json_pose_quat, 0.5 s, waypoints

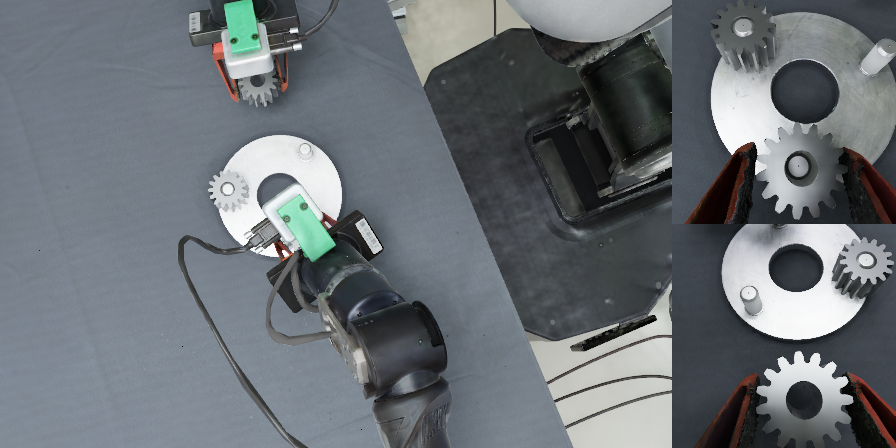R 262 -141 63, 12 62 -77, 98 -19 -1, 42. L 279 26 42, 14 -62 -77, -97 -23 1, 42. Camera 294 153 823, -6 -16 -99, -93 38 0
{"right": {"position": [0.262, -0.141, 0.063], "rotation": [0.216, -0.728, -0.597, -0.259], "gripper": 0.042}, "left": {"position": [0.279, 0.026, 0.042], "rotation": [0.211, 0.741, -0.581, 0.261], "gripper": 0.042}}

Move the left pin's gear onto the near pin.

{"right": {"position": [0.265, -0.145, 0.065], "rotation": [0.219, -0.728, -0.596, -0.257], "gripper": 0.025}, "left": {"position": [0.281, 0.024, 0.059], "rotation": [0.213, 0.734, -0.589, 0.264], "gripper": 0.025}}
